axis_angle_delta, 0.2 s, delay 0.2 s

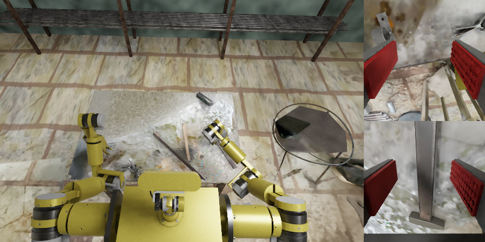R 583 -287 65, 26 -17 -95, -44 86 -28, 56. L 419 413 178, 0 0 -100, -23 -97 0, 56. Camera -143 -24 1363, 56 -1 -83, 1 -100 2

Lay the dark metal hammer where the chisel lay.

right position: 0.0 0.3 0.2; rotation: 0.94 -0.34 -0.06 0.2; gripper: 5.8
left position: 0.0 0.0 0.0; gripper: 5.7
